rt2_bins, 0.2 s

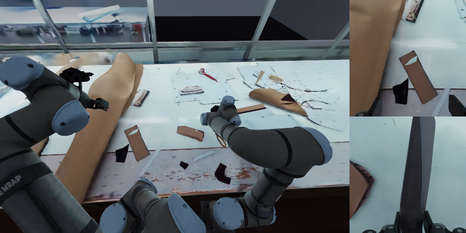R 541 -364 76, 0 0 -100, 21 -98 0, 32. L 372 313 515, 46 -1 -89, 1 -100 2, 88. Camera -57 -1 961, 64 -4 -77, -6 -100 1

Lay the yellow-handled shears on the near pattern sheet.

0 123 83 128 128 128 128 255 128 128 128 128 128 128 0
